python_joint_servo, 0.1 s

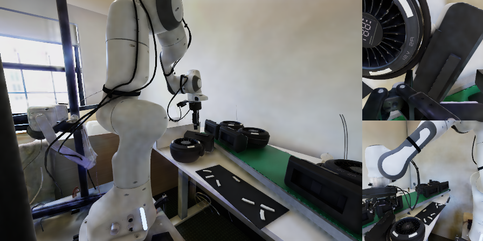R joints 24 3 11 -128 -7 134 82, 456 298 157, 8 -3 -100, 66 75 3, 85. Camera -75 -438 381, 48 85 -20, 87 -49 1
arm.servo_j([0.418, 0.053, 0.186, -2.239, -0.124, 2.341, 1.433])
arm.gripper.move(0.085)

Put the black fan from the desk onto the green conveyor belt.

arm.servo_j([0.410, 0.137, 0.165, -2.145, -0.040, 2.284, 1.719])
arm.gripper.move(0.086)
